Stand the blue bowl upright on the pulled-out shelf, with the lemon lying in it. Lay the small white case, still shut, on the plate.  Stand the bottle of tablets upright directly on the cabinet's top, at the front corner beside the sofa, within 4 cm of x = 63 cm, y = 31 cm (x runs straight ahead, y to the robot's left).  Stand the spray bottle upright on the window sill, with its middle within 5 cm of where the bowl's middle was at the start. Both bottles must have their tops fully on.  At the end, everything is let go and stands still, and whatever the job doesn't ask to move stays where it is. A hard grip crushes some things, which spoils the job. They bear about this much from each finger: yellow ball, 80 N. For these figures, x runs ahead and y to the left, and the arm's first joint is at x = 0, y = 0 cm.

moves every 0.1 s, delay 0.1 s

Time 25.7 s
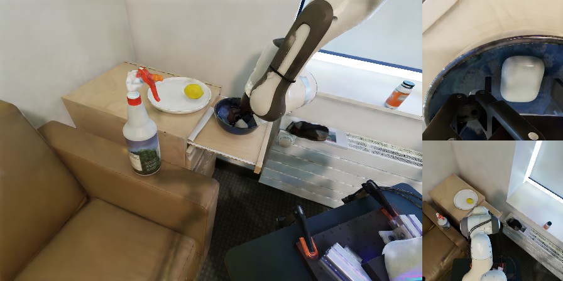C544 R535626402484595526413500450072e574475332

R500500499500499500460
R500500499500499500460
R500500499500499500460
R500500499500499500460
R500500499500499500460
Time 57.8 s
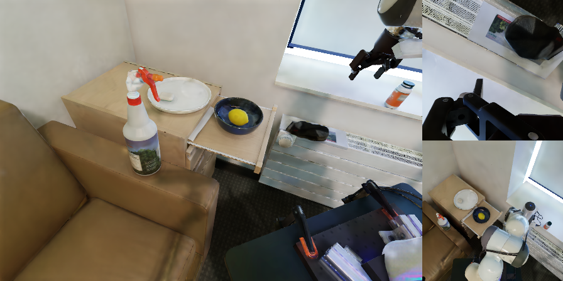C544 R640580416505598521401507492090e614448311

R546493507500512502500
R539496507500510501500
R542498508500510501500
R543500510500511501500
R547501511500512502500
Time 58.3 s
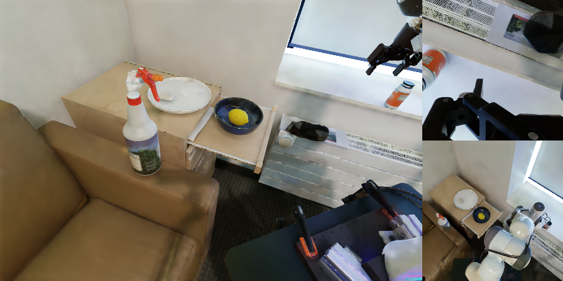C544 R654575417506598520400505504090e617449310

R540502510500510501500
R542503510500511501500
R544503510500512501500
R549502511500514502500
R542503510500512501500
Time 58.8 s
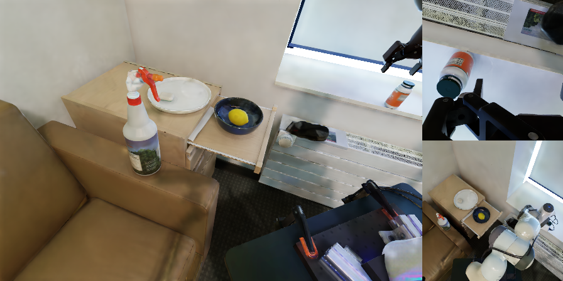C544 R669573419506598520401503517090e622452313

R541504510500512501500
R538505510500511501500
R536505510500511501500
R533505509500510501500
R529505508500509500500
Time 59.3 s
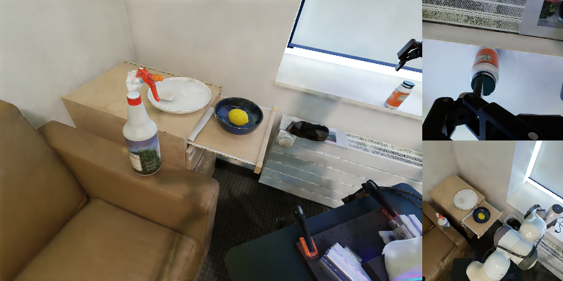C544 R682573420506598519404501527090e626455316

R522505507500508500500
R519505506500507500500
R517505506500506500500
R517505505500506500500
R518505505500506500500
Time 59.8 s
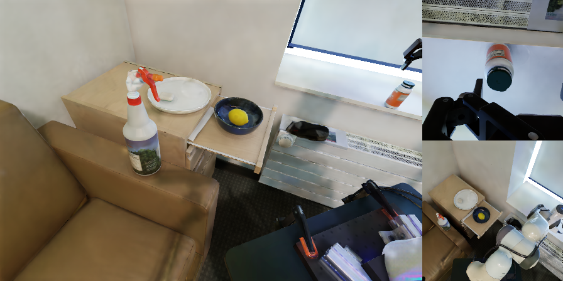C544 R688573421507598519405500532090e629457318

R518505504500506500500
R518505504500506500500
R515505504500506500500
R511505503500505500500
R509505503500504499500
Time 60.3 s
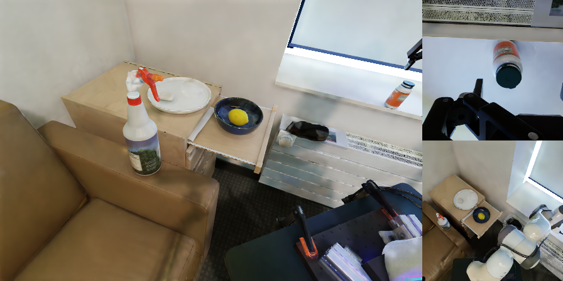C544 R692573422506598519406499535090e630459318

R507505503500504499500
R507505503500504499500
R507505503500504499500
R507504502
R505503502
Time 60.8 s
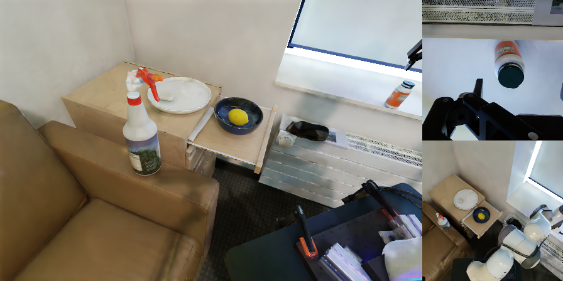C544 R693573422507598519407499537090e630459319

R503502502
R501500502
hold
hold
hold
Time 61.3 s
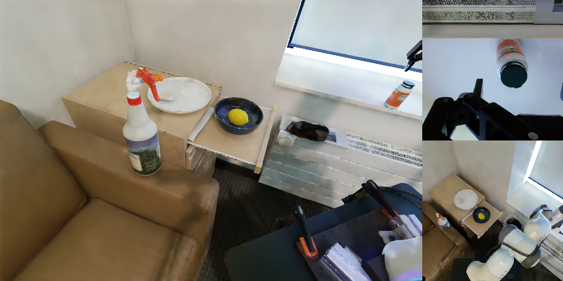C544 R694574423507598519408499539090e631460320

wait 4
R501507500
R502514501
R503529504
R504541507
R504536507
R504540510
